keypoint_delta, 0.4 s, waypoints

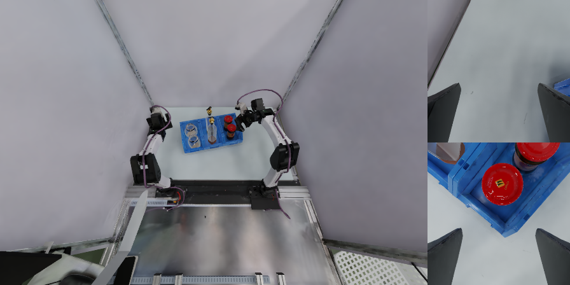R 180 757 597, -55 72 41, 61 1 79, 85. L -373 784 626, -31 46 83, 94 1 35, 87. Camera 977, 0 86 52, 100 0 0

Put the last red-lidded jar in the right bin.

R499497503495498495498497504 L500500500505500502496500499
